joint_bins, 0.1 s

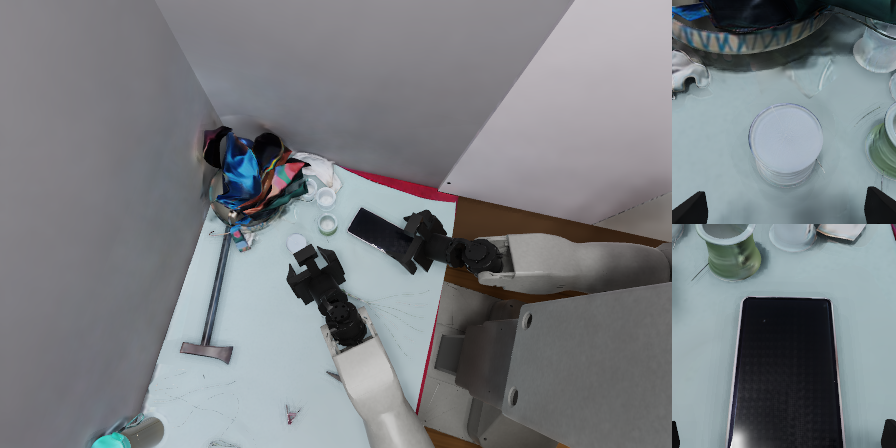R joints 38 -8 11 128 -19 -34 -31, 352 -199 76, 76 -16 -63, -21 -98 0, 89. L joints 14 23 -47 -100 30 39 -8, 541 -80 86, 60 -53 -60, -66 -75 0, 71. Camera 428 52 966, 8 -25 -96, -95 -30 0

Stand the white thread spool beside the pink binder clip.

128 128 128 128 128 128 128 255 130 130 125 128 133 127 126 205
